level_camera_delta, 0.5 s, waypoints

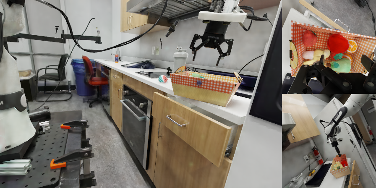R 267 24 588, -9 99 12, -87 -14 48, 88. Camera 378, 2 28 96, 100 -6 0

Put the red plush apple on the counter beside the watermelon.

R489610512503501499501
